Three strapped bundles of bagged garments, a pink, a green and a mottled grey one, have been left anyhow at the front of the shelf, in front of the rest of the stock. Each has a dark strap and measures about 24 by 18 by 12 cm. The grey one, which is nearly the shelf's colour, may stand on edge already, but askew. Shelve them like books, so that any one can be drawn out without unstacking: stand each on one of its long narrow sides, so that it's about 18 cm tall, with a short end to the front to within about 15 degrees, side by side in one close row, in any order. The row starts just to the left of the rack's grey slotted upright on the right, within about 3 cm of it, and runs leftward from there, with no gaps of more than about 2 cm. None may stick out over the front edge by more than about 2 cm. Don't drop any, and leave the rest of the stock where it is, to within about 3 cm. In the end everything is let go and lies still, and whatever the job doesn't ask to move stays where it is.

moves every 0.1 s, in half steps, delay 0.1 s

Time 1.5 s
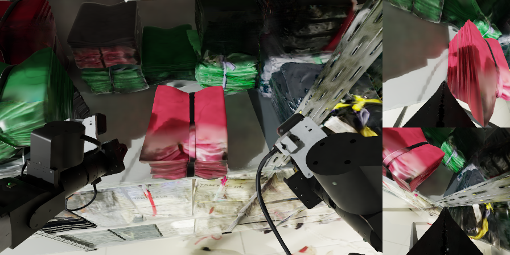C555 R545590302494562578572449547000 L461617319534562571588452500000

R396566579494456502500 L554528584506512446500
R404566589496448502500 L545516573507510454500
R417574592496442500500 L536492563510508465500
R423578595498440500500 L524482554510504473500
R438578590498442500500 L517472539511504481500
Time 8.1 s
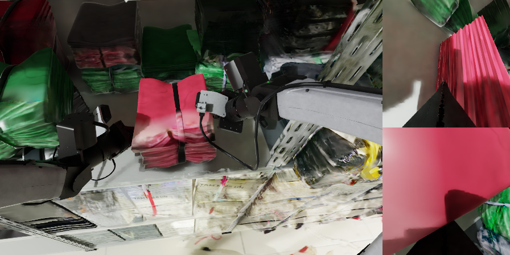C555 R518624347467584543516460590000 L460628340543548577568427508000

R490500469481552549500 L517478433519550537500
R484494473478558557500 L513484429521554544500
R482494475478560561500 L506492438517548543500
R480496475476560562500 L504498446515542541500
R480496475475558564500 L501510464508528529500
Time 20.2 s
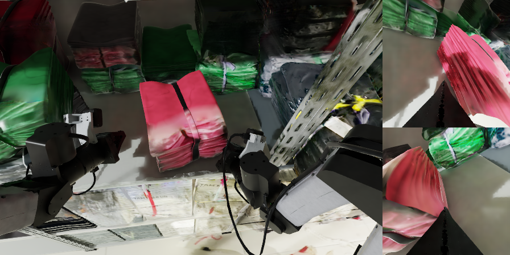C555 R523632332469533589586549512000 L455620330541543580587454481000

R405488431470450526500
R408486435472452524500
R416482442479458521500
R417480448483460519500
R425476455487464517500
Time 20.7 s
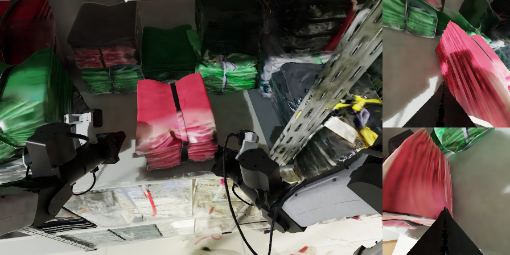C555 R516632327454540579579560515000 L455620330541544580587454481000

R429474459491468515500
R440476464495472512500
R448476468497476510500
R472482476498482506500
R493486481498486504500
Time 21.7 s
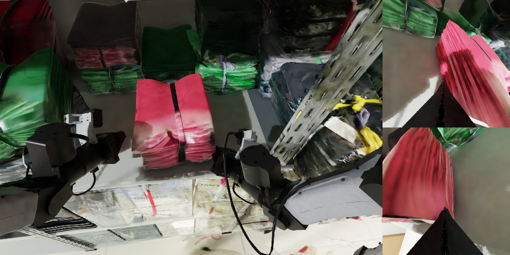C555 R515632326450542576576563515000 L455620330541544580587454481000

R489488483502490502500
R489488485502490502500
R489492489502492502500
R489494491500494500500
R488496493
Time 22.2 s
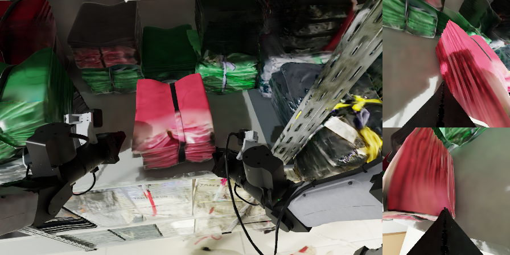C555 R515631325448542575575564516000 L455620330541544580587454481000

R490496493
R490496495
R490498495
R492498497
R492498497
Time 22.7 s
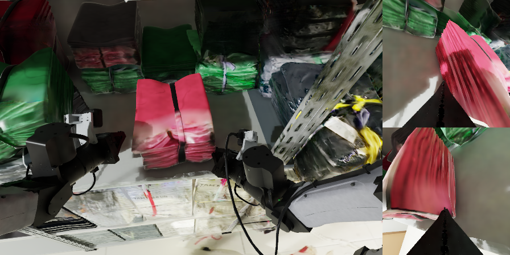C555 R515631325448542574575564517000 L455620330541544580587454481000

R494498498
R494498500
R496498500
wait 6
R496508502492484503500 L508504497496506500500
R492518503482468505500 L516510495492512499500
R503520520480466505500 L530510500490522501500
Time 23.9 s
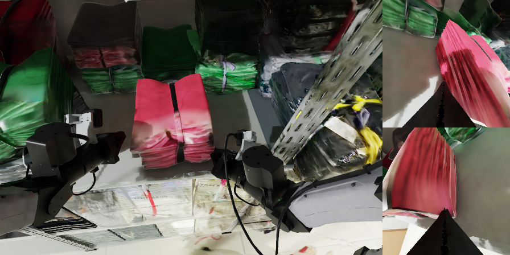C555 R514631324446542573575564518000 L455620330541544580587454481000

R514518535482472503500 L544510503488532503500
R517514537492488499500 L546510507488534505500
R522512536500502496500 L542522507487532507500
R504516522500508494500 L548532499488524505500
R489516517500508494500 L558534496492520503500
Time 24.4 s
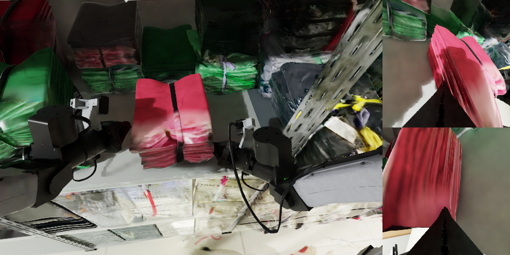C555 R513631328432545559568569525000 L459615335548545575585455472000

R473504508502500500500 L573508487500526496500
R462494499504492506500 L583482484509536489500
R457484491505484512500 L592462478515544483500
R447474484507478517500 L608442473519552479500
R445472482507476517500 L612438472519554479500
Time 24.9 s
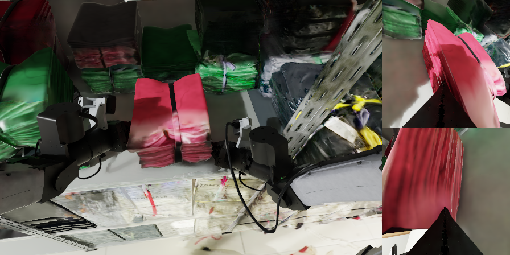C555 R512631328432545558568568526000 L462616335550546573585456470000

R443470480507476517500 L619436468517554481500
R449472482507476517500 L621434468513552481500
R453474485507478515500 L623434466509550483500
R457474485507478515500 L627428465507548484500
R461476487507480515500 L633424463505548484500
R467478488505480512500 L641420462505548482500
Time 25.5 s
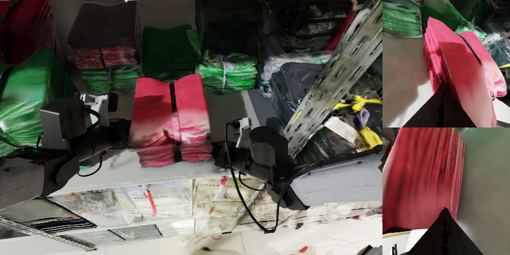C555 R512631328432545558568569526000 L463616336548551572586457473000

R473480490505482512500 L649414460505550480500
R478484492505484510500 L657410461506550478500
R484486495505486510500 L665406461506550474500
R492490497505490508500 L669406462506550472500
R500494502506492504500 L673408464506550470500
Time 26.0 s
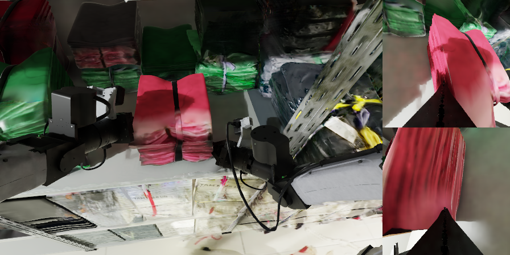C555 R512631328431545557567569526000 L464614337540559570590463479000

R506498504506496502500 L675410464508552468500
R513500509506500500500 L677414466508552467500
R528506496504508496500 L677418468507550464500
R545510487503516492500 L679422470507550464500
R556512448503518490500 L675432470505550464500
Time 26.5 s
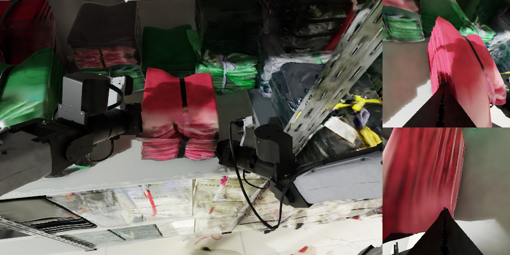C555 R515631328432546557568569526000 L470606338536561571593467481000

R562510418501518490500 L665450469502548468500
R555506396501516492500 L646472472496542474500
R555504400499520492500 L628492477491534479500
R561514426497526492500 L617498488491524485500
R566526446493530489500 L608502498493516491500
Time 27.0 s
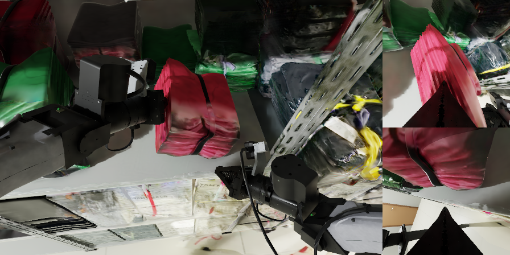C555 R516626305426542553564569534000 L486595338548553570587461470000

R561538482491532487500 L645494514494512494500
R556542504491532485500 L681490527498508494500
R555546522491534483500 L689508525496508494500
R556546526491532483500 L668542512492508497500
R554544526493530485500 L624574505486504503500
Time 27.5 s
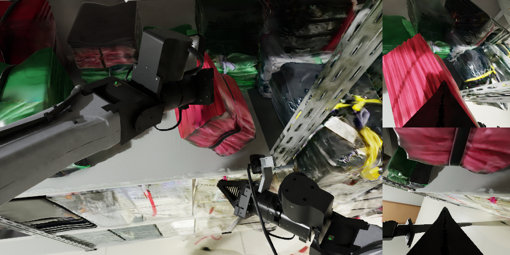C555 R516624297425540552562571535000 L511584344554546570583459463000

R552542524493530485500 L602590505484502505500
R560540526493530485500 L584588504481502507500
R570540531495530486500 L572582501483502507500
R568540529495530488500 L546570499485500507500
R560544524493528485500 L524552500490498505500
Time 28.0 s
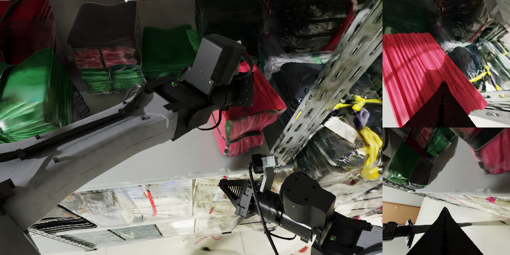C555 R518623298426540554562571533000 L533589345559547566580456460000

R551544518493524485500 L514544499492498505500
R549540519495524486500 L512544501492498505500
R549540519495524486500 L512546501492498505500
R549540519495524486500 L512548499492498505500
R543536517495522488500 L510548499494500506500
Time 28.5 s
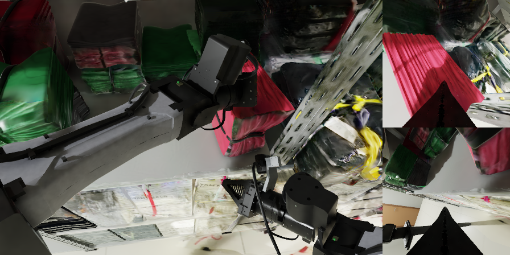C555 R519624298427541555563571531000 L534589345558547566581456461000

R535526518497518490500 L508536497494500506500
R523514516499514492500 L504520496
R515508511500510494500 L504520496
R508506507500506496500 L500520496
R502502504 L500520496
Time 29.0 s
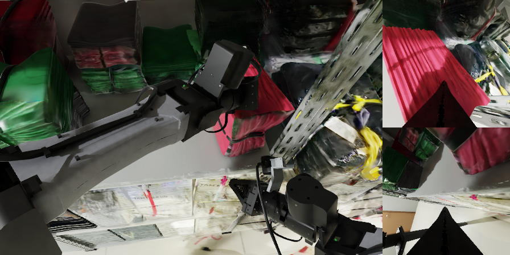C555 R525629300434546560570568524000 L535592346557549566582456463000

L500518496
L500518496
R496496498 L500518496
R496496500 L500516496
R498496500 L500516496
R498496500 L498516496
R498496500 L498516496
R498496500 L498514496
R498496500 L498514496
R496496500 L498514498
R496496500 L498514498
R498496500 L498514498
R498496500 L498512498
L498510498
L498510498
L498510498
L498510498
L498510498
L498510498
L498510498
L498510498
L498510498
L498510498
L492490495
L484470493500500500500
R502502500500502500500 L453464481506496500500
R504504502498504498500 L420460466512492501500
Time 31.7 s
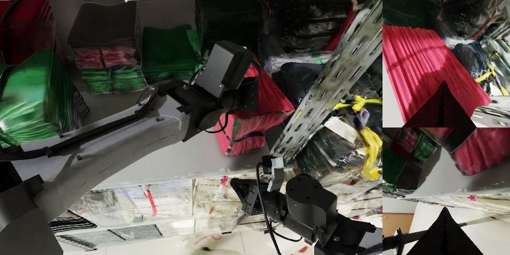C555 R525629301436547561571567523000 L535593345557549566582456462000

R496504504499504492500 L372464443514486505500
R486504505497504486500 L340472433513482511500
R447488510499500480500 L324476432515480513500
R417474518502498474500 L314480439517476515500
R386464522504494474500 L323438452528478506500
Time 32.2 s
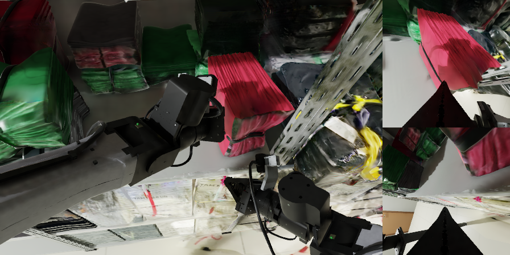C555 R521627301435547560571566525000 L516599330551554567586461466000

R378466526506492474500 L344364463547480491500
R376470527508488478500 L356330470557484484500
R374472529511484481500 L356342468557484486500
R371474533515480485500 L356368462553486492500
R367472533517476489500 L357386458549488493500
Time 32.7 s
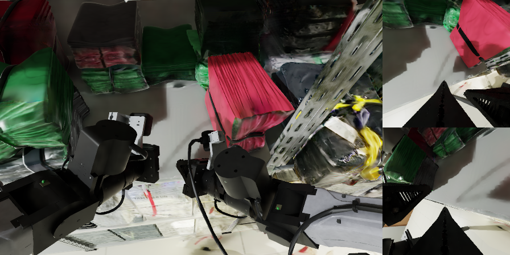C555 R492613305430545555569562537000 L480608312535563570594474476000

R363474535518470495500 L361392454549492493500
R361474532520466499500 L369396451549496493500
R359476532520462501500 L381396450551502494500
R357472536522460508500 L387398448552508496500
R359468540525460512500 L399396457554510498500
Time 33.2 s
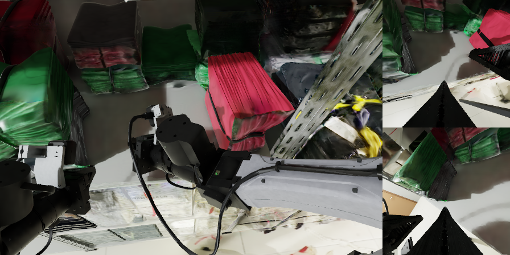C555 R464603314421537548560559554000 L448607299523557579597480486000

R361470544525460514500 L414396462556514504500
R372476549525464514500 L430392469559520510500
R382478552523466514500 L436394471561522518500
R405486543521472510500 L424392475564520531500
R421496539518478507500 L413388478567518545500
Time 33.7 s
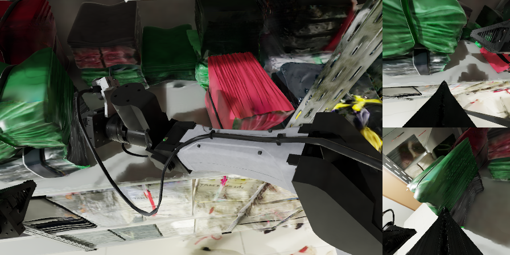C555 R434592324407518531536556575000 L418604289513546588597475498000

R446512528512486501500 L381396482564514563500
R462526523508492497500 L355400486561512578500
R481542517503496490500 L342398501558512592500
R489548513501498488500 L341390515555512606500
R493552514499498488500 L365378539550514610500
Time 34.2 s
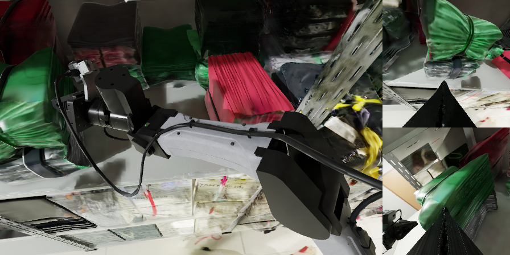C555 R425585327404508526526552582000 L390607284503532595597477505000

R495552514499498488500 L378370552549512606500
R495552514499500488500 L403364569547512598500
R495552514499500488500 L420366581548514586500
R495548512497500490500 L443372596547516573500
R498532506499500492500 L453378601546514563500
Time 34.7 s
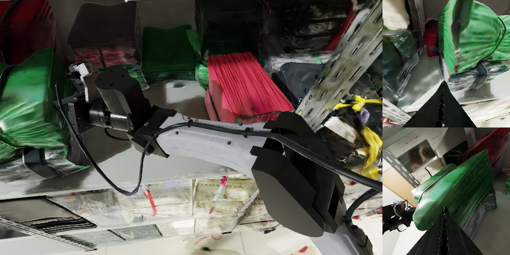C555 R425588328404510525527551582000 L375609293504520598600496497000

R500510502 L465380596540512555500
R500492500 L472382586539510549500
R500486500 L474384562535506545500
R500488498 L473392544531504540500
R500492498 L472392526531500538500
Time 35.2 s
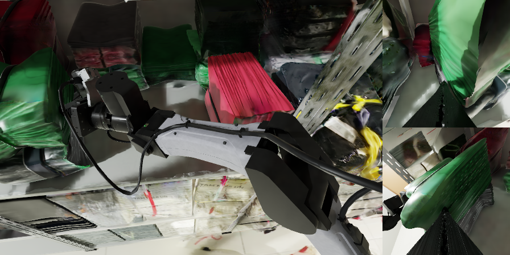C555 R425593329404515525529550581000 L375610310515513598599501484000

R500492498 L471392518529498540500
R500492498 L471394512529498540500
R500492498 L471392512529496540500
R500492498 L471392512529496540500
R500494498 L471394512529498540500
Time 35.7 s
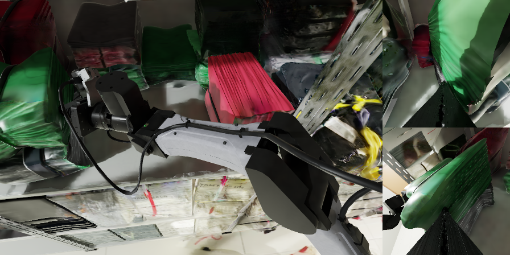C555 R425593329404515525529550581000 L375609312516512598599501484000

R500494498 L477402508527498538500
R500494500 L486418503522498534500
R500494500 L494440498516498525500
R500494498 L496462498511498517500
R500494498 L496482500507500511500
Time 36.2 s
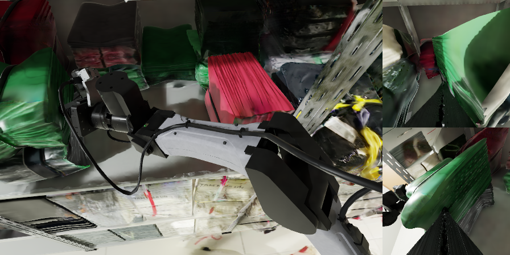C555 R425593329404515525529550581000 L372599313515505599598515485000

R500494500 L498494500
R500494500
R500494500 L498504500
R500494498 L498506500
R500494500 L498506500
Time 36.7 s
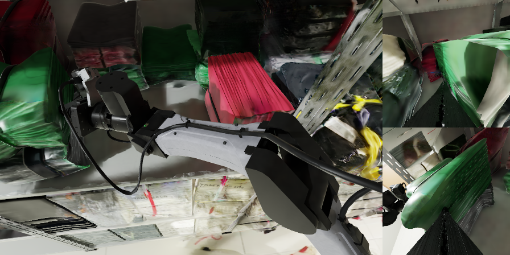C555 R425593329404515525529550581000 L372596314514502599597521486000

R500494500 L500508500
R500494500 L500508500
R500496500 L500508500
R500496500 L500508500
R500496500 L500508500
L500508500
L500506500
L500504500
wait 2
R480500495 L527502510
R459502491498500500500 L553502520
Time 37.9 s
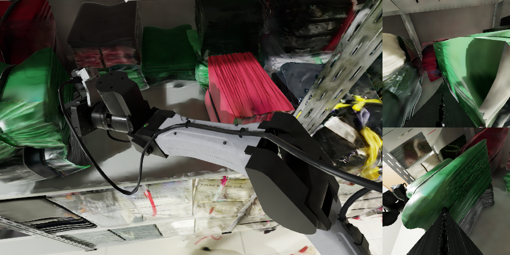C555 R425593329404514525529550582000 L371596314514502599597521486000

R456506475498494500500 L577514513494516494500
R457540453492486493500 L592520502493530489500
R464586437487482485500 L595518491493540485500
R459590421487476483500 L617528486489552479500
R462590415487472485500 L628532483486556475500
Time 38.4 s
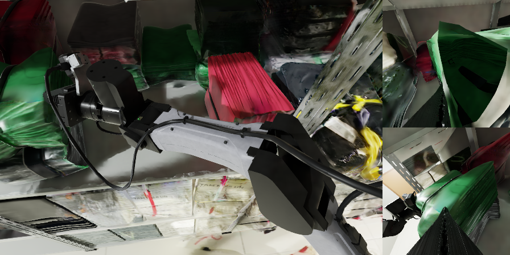C555 R422582329403506525525548584000 L376598316516503599597519483000

R466588411489470485500 L638536480484562471500
R480588412489466485500 L650534474480570467500
R496584414489462487500 L661534469477576462500
R516580417489458487500 L673532466473582462500
R531566424489458487500 L687528463473588462500
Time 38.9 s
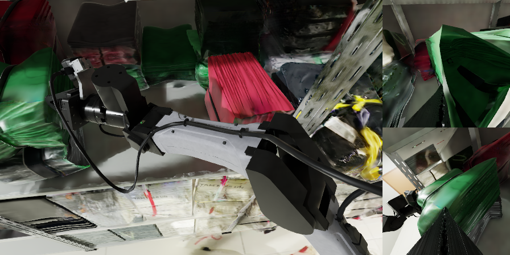C555 R423586327402506521521549585000 L377598316518507598597515481000

R542522445498464498500 L691522467474584468500
R551480461507470511500 L688514473478578472500
R550462469515474519500 L680506482481568479500
R546454467520476525500 L663496487483558485500
R539456465524476526500 L651492493487550487500
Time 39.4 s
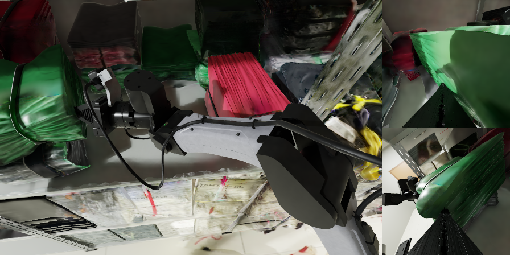C555 R434593327401507511513550586000 L387599316534520592592511463000

R533456460526476528500 L641486496489544491500
R527464458526478526500 L634484499492542495500
R523474458526478524500 L628482503494540500500
R515488457525478522500 L626480505496540502500
R509502457525478520500 L624480505498538502500
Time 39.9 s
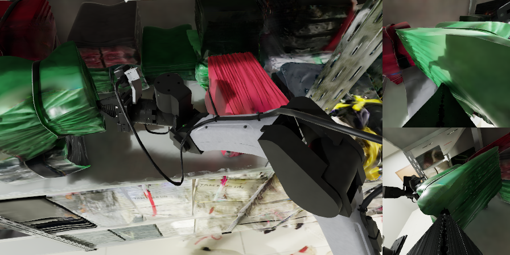C555 R444592332401496510508543590000 L398599319540529587589510456000

R499520456523478518500 L624478505502540502500
R487540451521478516500 L622478503504540502500
R480556448517478509500 L622478501506542502500
R472568446512478505500 L624480499506544500500
R466574443506478498500 L625484495506544496500
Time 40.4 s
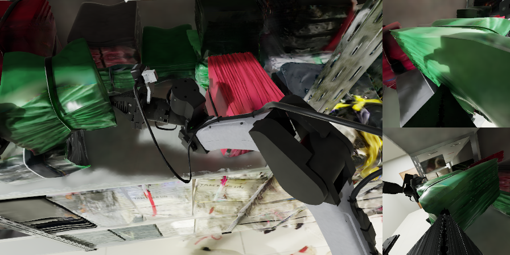C555 R449594336402485510504534594000 L403598323539535585587516454000

R458578439502476496500 L625486493505546492500
R452578437497476490500 L621488488505546490500
R448580434493476485500 L619490486503546488500
R452624444476480472500 L618492482503546486500
R455670453463484459500 L616492480503546486500
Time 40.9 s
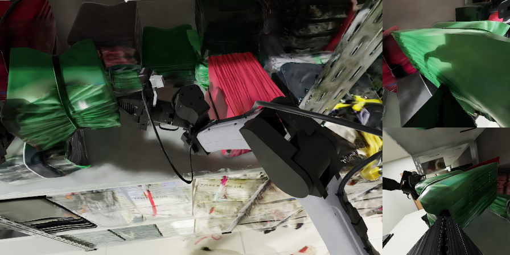C555 R451597339402480510504530595000 L406597325538536585586520453000

R463702461455490453500 L614494480501546484500
R470726466449494448500 L610496478499544484500
R493706457451508454500 L606502475497542484500
R518672447458520463500 L596510473493538483500
R553604432473532478500 L578516473489528487500
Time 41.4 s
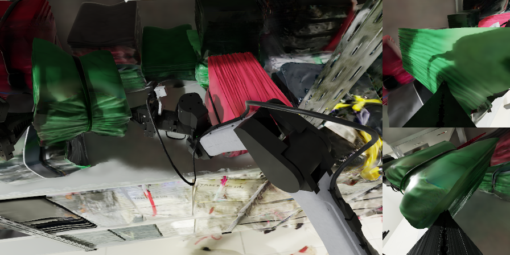C555 R454619342402499519516545588000 L415595326549532581580521444000

R578516447494542498500 L541514481488512493500
R584460468503546508500 L531512490490506499500
R586466480502544506500 L534508496490504503500
R564480496500538504500 L546506503487504509500
R548492503498530500500 L557508510483504513500
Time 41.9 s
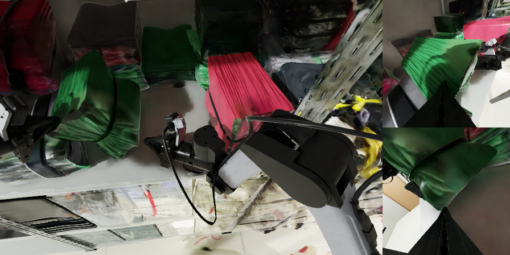C555 R468628330408510537536550579000 L425596325559534574574515434000

R556496508502538494500 L569510517483504515500
R574500505505546484500 L567514519483502515500
R602498499510560477500 L557522518481498515500
R621494496518570469500 L547522519481496513500
R631500487519578461500 L533496522485496509500
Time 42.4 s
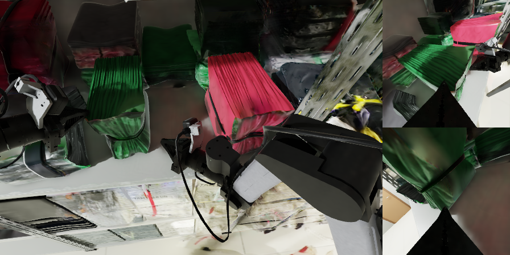C555 R479627329417514554554548570000 L442594328565539565564519426000

R638506480519580457500 L525468522491496507500
R635518459513578453500 L507468517494494506500
R636532441506576448500 L495480512498492504500
R601538407487552457500 L488500505494490504500
R569536380470530470500 L486506503494490504500
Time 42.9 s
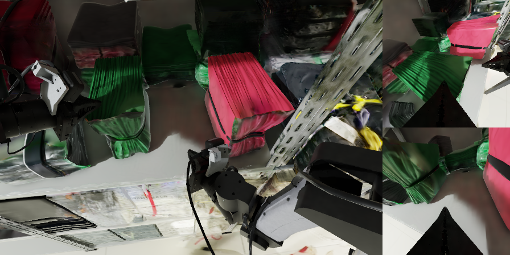C555 R499625318450522584586527544000 L449590330566543562561518423000

R532528380452500495500 L488504505496490504500
R510534388441478510500 L488500505498492502500
R510546410437464514500 L490498505500492502500
R506552418435454513500 L492496503
R511548435443456510500 L494494504
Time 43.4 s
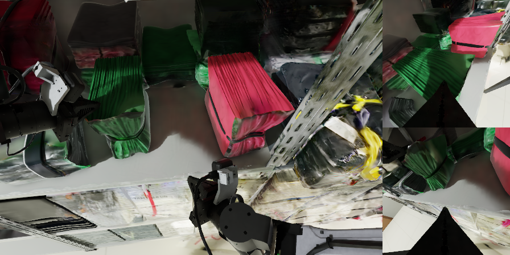C555 R498619297438533571576546545000 L448591331563545563563517424000

R514540449451462509500 L498494502
R518540465464474501500 L498494500
R522542475474486496500 L500492500
R519540481483492491500 L500492500
R519540485487496489500 L500492500
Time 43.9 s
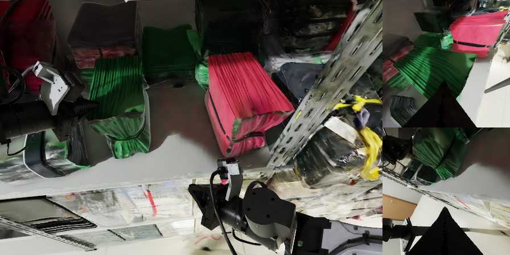C555 R499619293423537553562563546000 L447591331562546564564517425000

R519538489489498489500 L500492500
R521538491491500487500 L500494500
R521538493491502487500 L500494500
R521538493491502487500 L500494500
R518532495493502489500 L500494500
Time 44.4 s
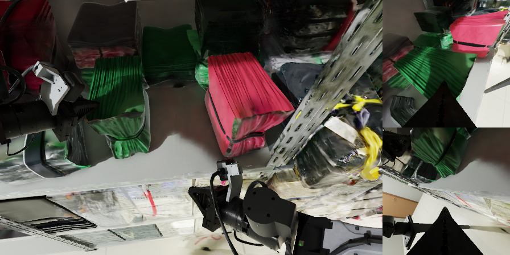C555 R499620292422538550561564546000 L447591331562546564564517425000

R512522497494502494500 L500494500
R506510498 L500494500
hold
hold
hold
